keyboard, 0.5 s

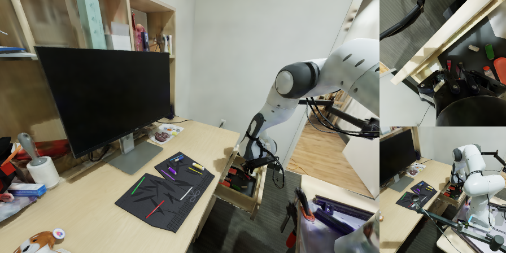R 421 680 729, 12 99 4, -93 13 -34, 30. Camera 526, 3 45 89, 100 -6 0

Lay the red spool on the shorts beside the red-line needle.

> f1 w1
